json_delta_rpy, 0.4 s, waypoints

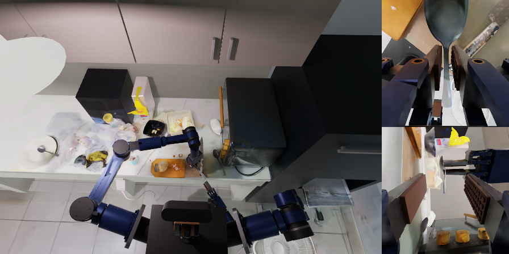R 249 -95 67, 81 57 12, -10 -8 99, 44. L 359 -21 93, 1 -2 -100, 66 -75 2, 11. Camera -99 -22 1343, 52 3 -86, 4 -100 -1

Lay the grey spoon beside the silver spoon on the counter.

{"right": {"position": {"x": -48.3, "y": -34.6, "z": -8.3}, "rotation": {"roll": -0.3, "pitch": 0.0, "yaw": 0.1}}, "left": {"position": {"x": 44.7, "y": -87.2, "z": -6.1}, "rotation": {"roll": -10.1, "pitch": -8.3, "yaw": -3.8}, "grip": 0.00}}
